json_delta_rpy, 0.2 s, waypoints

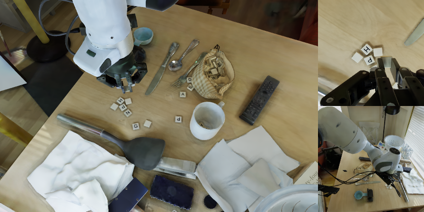R 624 -95 77, -1 3 -100, -18 98 3, 17. Camera 961 -1 596, -47 0 -88, 0 100 0

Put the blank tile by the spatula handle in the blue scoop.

{"arm": {"position": {"x": -54.8, "y": 7.2, "z": 16.1}, "rotation": {"roll": -1.2, "pitch": 0.2, "yaw": 4.0}, "grip": 0.00}}
